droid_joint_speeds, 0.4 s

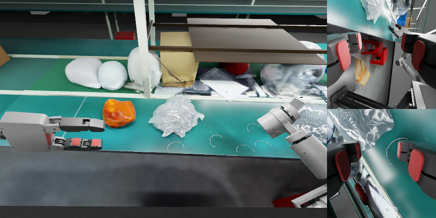R joints 132 -78 57 72 -15 -89 -15, 708 -658 58, 49 -54 -69, -40 57 -72, 104. L joints -94 -48 82 -96 -111 86 -16, 494 261 208, 19 -93 -33, 1 -33 94, 106. Torso joints 540. Base. Head 0 46. Camera 137 1 741, 69 0 -72, 1 -100 0

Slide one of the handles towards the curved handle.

[0.00, -0.01, 0.00, 0.02, -0.01, -0.05, 0.01, 0.00, 0.00, 0.00, 0.00, 0.00, 0.00, 0.00, 0.00, 0.00, 0.000, 0.000, 0.000, 0.000, 0.00, 0.00]
